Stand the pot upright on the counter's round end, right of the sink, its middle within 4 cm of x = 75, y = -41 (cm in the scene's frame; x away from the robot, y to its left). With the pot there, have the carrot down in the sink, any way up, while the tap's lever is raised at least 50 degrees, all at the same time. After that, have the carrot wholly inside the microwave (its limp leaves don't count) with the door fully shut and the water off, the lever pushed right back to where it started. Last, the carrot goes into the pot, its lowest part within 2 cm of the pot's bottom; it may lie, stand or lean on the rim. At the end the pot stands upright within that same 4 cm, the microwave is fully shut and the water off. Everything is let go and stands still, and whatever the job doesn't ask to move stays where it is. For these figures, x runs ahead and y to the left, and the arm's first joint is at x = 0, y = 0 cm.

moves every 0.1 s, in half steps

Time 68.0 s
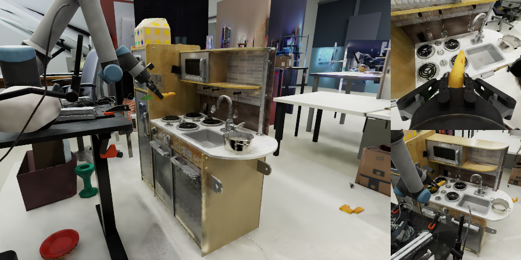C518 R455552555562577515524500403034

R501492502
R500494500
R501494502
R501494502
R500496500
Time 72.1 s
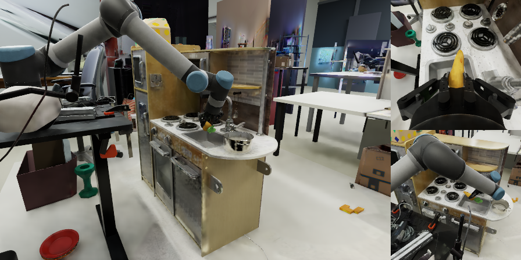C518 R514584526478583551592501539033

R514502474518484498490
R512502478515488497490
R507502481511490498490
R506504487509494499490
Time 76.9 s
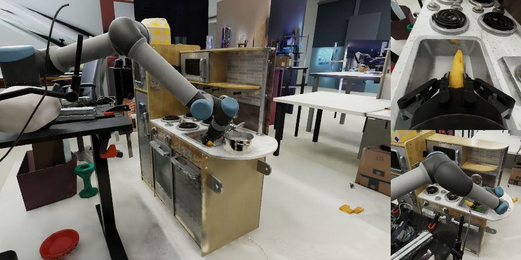C518 R515607521473577558587494548032

hold
hold
hold
R500500500500500500531
R500500500500500500531
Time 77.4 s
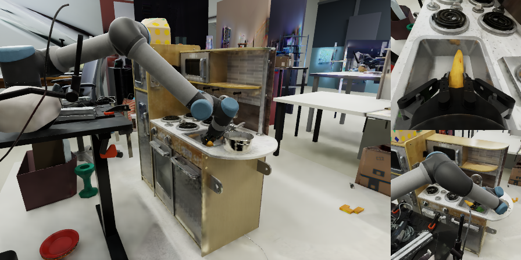C518 R515607522473577558587494549035

R500500500500500500531
R500500500500500500524
R500500500500500500511
hold
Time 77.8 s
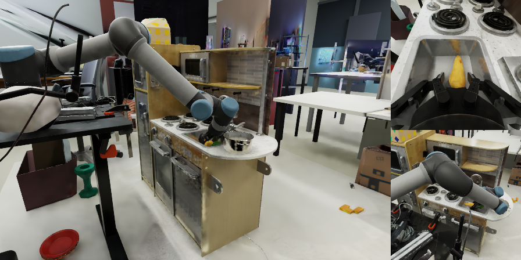C518 R515607522473577558587494549063

hold
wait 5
R502456496
R504412492
R507378488500502500500
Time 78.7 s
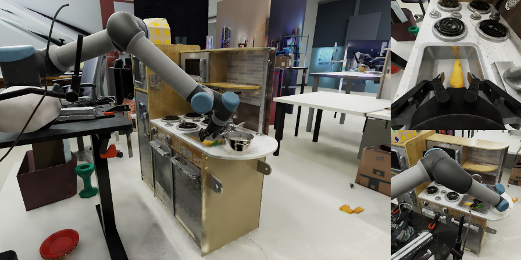C518 R516598521473577558587494548062

R509376489501504502500
R516400487501516509493
R523426487502528518493
R529452486503534522488
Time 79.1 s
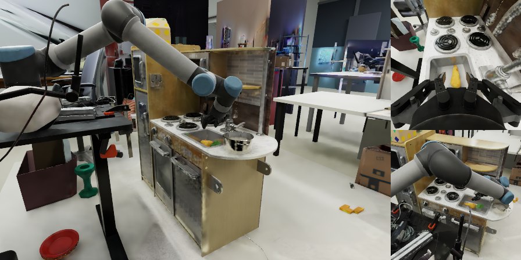C518 R518582520474574562592501538056

R529458486506534523495
R529466486504534521489
R526470485506534523494
R526472485504534524489
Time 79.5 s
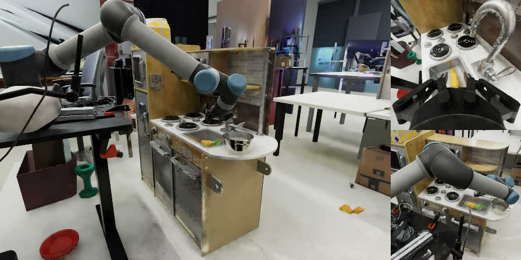C518 R523577518477569568597512521045

R526474485504534524495
R526474485504534524490
R526476485506534523494
R526476485506534523489
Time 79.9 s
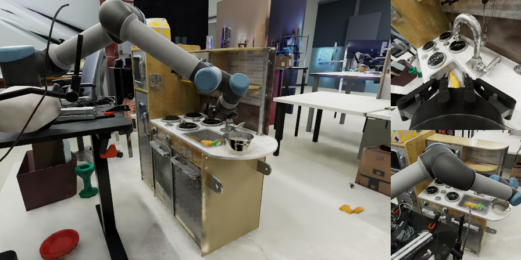C518 R528572516483563576596528498034

R524476486504534524494
R515484490503522515495
R507490493501510504500
R502494496
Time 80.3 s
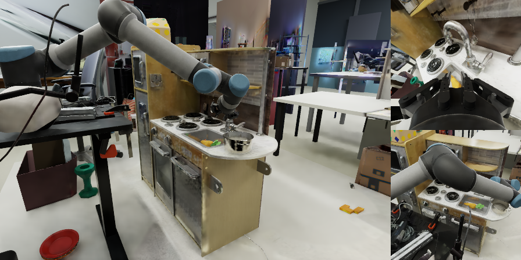C518 R530570515488561578592536487028

R502492496
R502492496
R502492496
R501494497
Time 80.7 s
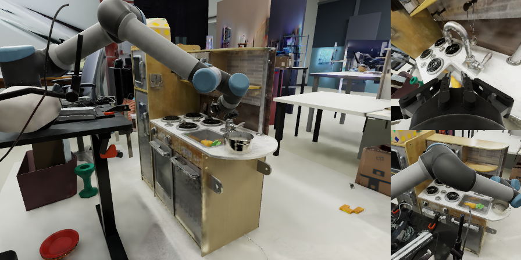C518 R530570514488561578593535487028

R501496497
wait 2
R503500501
R511502502499504503500
R521508503498512508500
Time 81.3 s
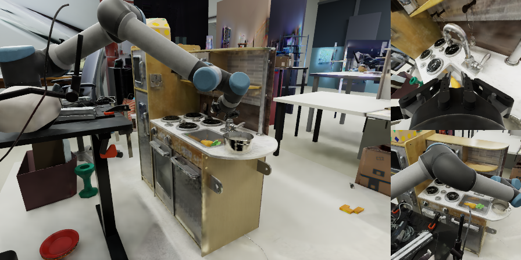C518 R532569514489561578592536485028

R532516508499520513500
R537522512498524516500
R544524516499528517500
R547528517502532521500
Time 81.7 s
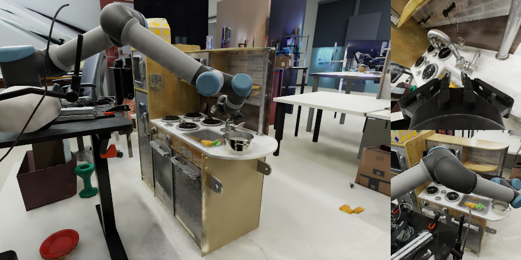C518 R539571515496562579585544470028

R551528519503534522500
R551528519506534523500
R549526520506534523500
R546526522508534523500
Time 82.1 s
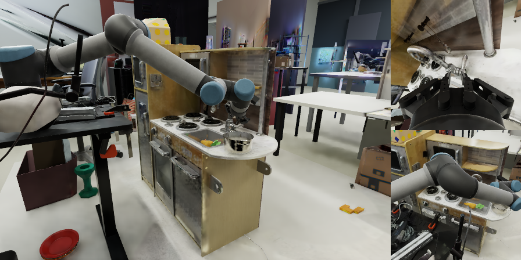C518 R549574517505559580570555454028

R542524523508534523500
R537522523508530523500
R531520521509528521500
R525520519509522518500
